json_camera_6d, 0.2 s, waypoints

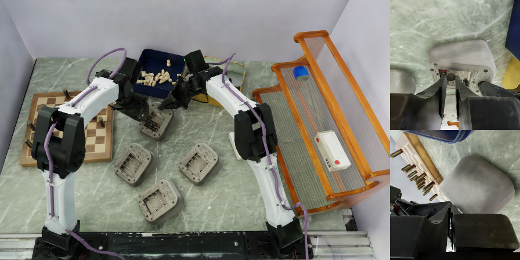R -115 -83 1080, -75 25 61, 59 69 43, 0. L -173 -43 1065, 7 28 96, 49 -85 22, 14. Camera 968, 5 -51 -86
{"right": {"position": [-0.115, -0.083, 1.080], "rotation": [0.311, -0.683, 0.661, 0.587, 0.685, 0.431], "gripper": 0.000}, "left": {"position": [-0.173, -0.043, 1.065], "rotation": [-0.870, -0.452, 0.196, 0.488, -0.846, 0.216], "gripper": 0.014}}

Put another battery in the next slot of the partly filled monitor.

{"right": {"position": [-0.101, -0.066, 1.100], "rotation": [0.321, -0.676, 0.663, 0.607, 0.684, 0.404], "gripper": 0.000}, "left": {"position": [-0.172, -0.040, 1.072], "rotation": [-0.866, -0.456, 0.204, 0.495, -0.839, 0.226], "gripper": 0.000}}
